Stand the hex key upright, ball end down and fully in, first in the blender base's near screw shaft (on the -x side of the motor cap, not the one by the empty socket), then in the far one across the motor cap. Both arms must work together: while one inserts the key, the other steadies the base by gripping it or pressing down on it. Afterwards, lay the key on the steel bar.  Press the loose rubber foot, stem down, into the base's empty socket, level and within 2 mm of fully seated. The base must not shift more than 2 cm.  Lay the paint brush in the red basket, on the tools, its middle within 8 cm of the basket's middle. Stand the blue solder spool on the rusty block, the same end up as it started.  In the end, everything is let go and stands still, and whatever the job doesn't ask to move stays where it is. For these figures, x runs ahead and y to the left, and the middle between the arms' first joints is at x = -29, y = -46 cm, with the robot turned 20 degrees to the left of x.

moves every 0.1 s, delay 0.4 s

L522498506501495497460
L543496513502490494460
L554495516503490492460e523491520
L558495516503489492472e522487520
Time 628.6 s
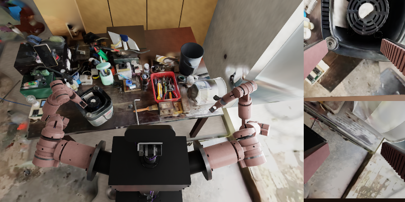C560 R611770400500596528575482563081e643740351 L389757398501596527574518436082e362730360

L556495516503488493487
L557496517503488493500
L558503518503488493500e534497511
L557509518504487493500e532499507
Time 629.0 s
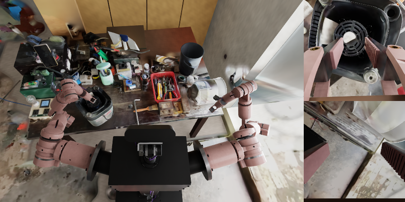C560 R611770400500596528575482563081e643740351 L408756403506595530585511449033e370728365

L550522517503487495500
L545532517502487497500
L539540516502488498500
L531547516501489500500
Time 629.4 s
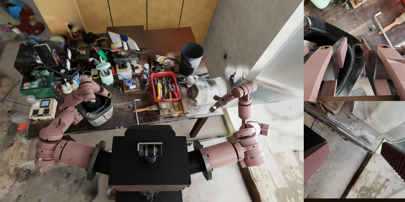C560 R611770400500596528575482563081e643740351 L433757411510593536595502468024e385727371

L527551515500489501500
L525552514501489501500
L525552514501489501500
L525551515500489501500
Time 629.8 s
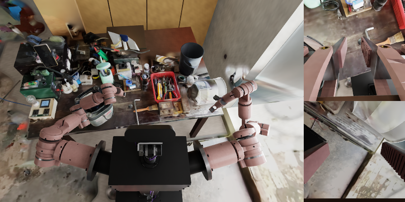C560 R611770400500596528575482563081e643740351 L454773420506591542600498491024e400732369

L524548513500490501500
L522546513501490501500e541497487
L511525507501495501500e526498491
L502505498
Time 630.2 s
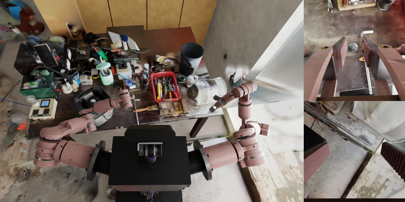C560 R611770400500596528575482563081e643740351 L464794426499590543600498507024e410736365

hold
hold
hold
hold
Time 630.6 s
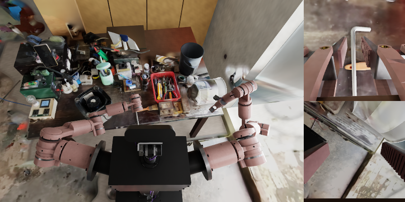C560 R611770400500596528575482563081e643740351 L472808429494590543599498517024e423735361

L498510506
L497520511
L497522510501501500500
L495522509
L497519505
L498515502
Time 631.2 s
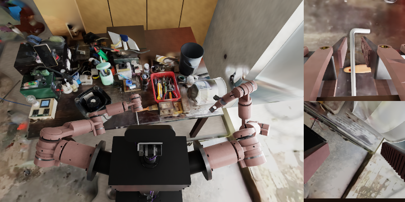C560 R611770400500596528575482563081e643740351 L471813432494590544599498517024e423735361

L499508500500500501476
L500501500500500501476
L501500500500500500488
L500500500500500500490
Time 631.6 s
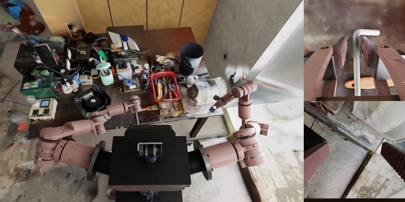C560 R611770400500596528575482563081e643740351 L470821434494589544599498516024e424735361

L499500500500500500490
L500500500500500500490
hold
hold
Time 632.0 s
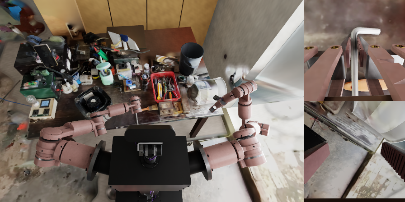C560 R611770400500596528575482563081e643740351 L470821434493589544599499517010e425735361

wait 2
L500482500
L500464500501501500490
R476495501503497505460 L502453499506509498490
R452490502505494510460e493499506 L503449497510517497490
R442488503506493512460e492498507 L504447494514522496490
R440487503506492512460 L504446493515524495490e452522489
R440487502506493513463 L501446492515524495490e454518488
